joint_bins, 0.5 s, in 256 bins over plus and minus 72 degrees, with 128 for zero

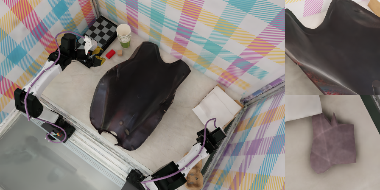R joints -22 106 78 -37 2 5, 403 -471 96, 36 -19 -92, -45 -89 0, 68. L joints 9 89 76 -24 48 13, 431 246 286, 64 -66 -40, -61 -75 25, 60. Camera 110 -223 1293, 24 16 -96, 55 -83 0

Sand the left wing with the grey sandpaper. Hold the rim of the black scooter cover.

127 166 174 96 126 125 180 130 142 126 135 130 73 163
